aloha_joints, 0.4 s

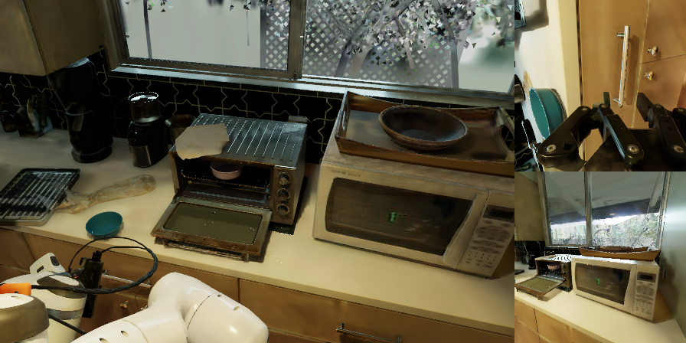R joints -13 -59 111 -146 15 164 -4, 162 472 -23, 74 10 -66, -66 -7 -75, 43. Camera -362 -245 862, 77 30 -56, 36 -93 0
[-0.227, -1.034, 1.943, -2.541, 0.268, 2.859, -0.075, 0.48]

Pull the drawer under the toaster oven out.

[-0.243, -1.018, 1.944, -2.557, 0.266, 2.873, -0.097, 0.48]
